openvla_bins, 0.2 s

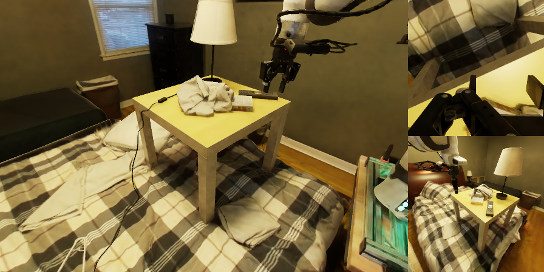R 248 -162 729, -10 84 54, -95 9 -31, 62. Camera 413, 0 -83 -56

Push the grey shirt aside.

124 124 149 128 145 134 179
